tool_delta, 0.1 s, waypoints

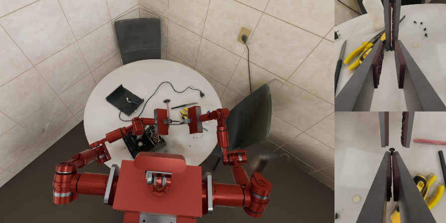R 129 1136 582, -52 82 24, -6 -31 95, 1. L 99 1125 579, 85 48 21, 6 31 -95, 13. Camera 1225, 2 86 51, 100 -3 0

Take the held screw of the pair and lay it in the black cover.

R500500500500500500499 L502500503500500499498
